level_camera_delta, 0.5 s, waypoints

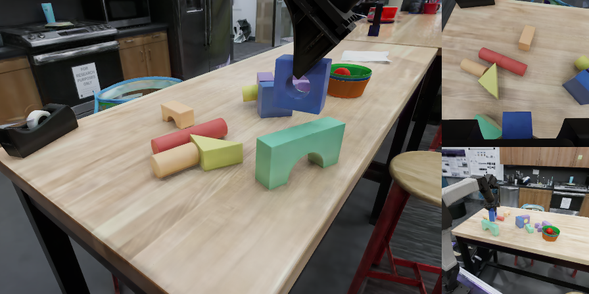R 123 122 452, -57 75 32, 48 -1 88, 30. Camera 288, -1 49 87, 100 2 0

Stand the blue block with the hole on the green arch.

R511500472499503500470
